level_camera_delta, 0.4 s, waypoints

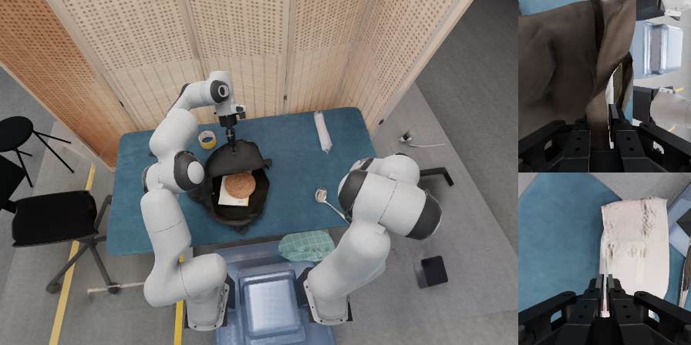R 490 1145 480, -1 100 -3, -68 -3 -73, 3. L -139 997 665, 14 73 -67, 6 -68 -73, 9. Camera 1225, -2 88 48, 100 2 0

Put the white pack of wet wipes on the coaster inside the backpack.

R527498464504497498501 L500500500500500500492
